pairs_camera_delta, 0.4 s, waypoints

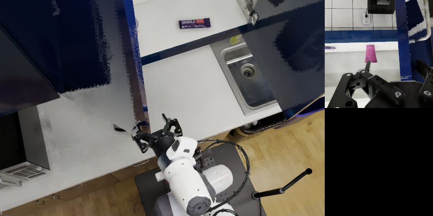R -40 42 968, -39 -61 69, -91 39 -17, 88. Camera 1693, 0 -34 -94

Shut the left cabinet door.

position x=+24 y=-62 z=+26 rotation rx=-1.4 ry=+2.6 rz=+0.2
